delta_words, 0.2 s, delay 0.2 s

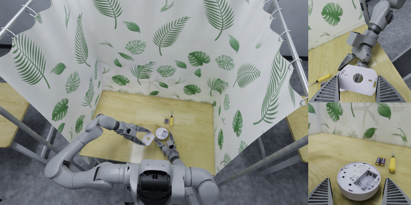R 78 1352 549, -31 41 86, 94 -1 34, 119. L -40 1189 469, 72 69 -3, -37 34 -87, 83. Camera 1381, 1 85 53, 100 -1 0

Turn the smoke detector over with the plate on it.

R left 1 down 4 away 7 tipaway 0 L right 0 tipaway 0 close 1
